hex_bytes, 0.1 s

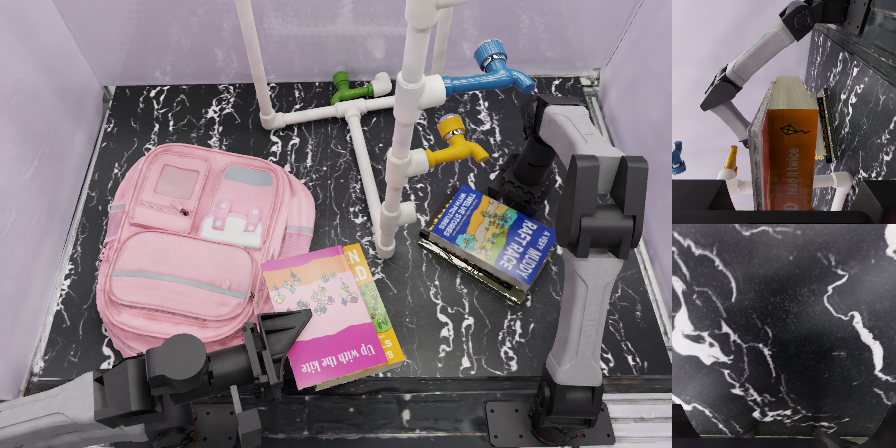R 305 940 564, -8 99 -8, 80 2 -60, 51. L -69 755 286, 94 16 30, -15 99 -6, 30. Camera 953, -2 86 51, 100 3 0

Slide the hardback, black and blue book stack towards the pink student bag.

7E18068027F87E580350D800800800800800800FFF
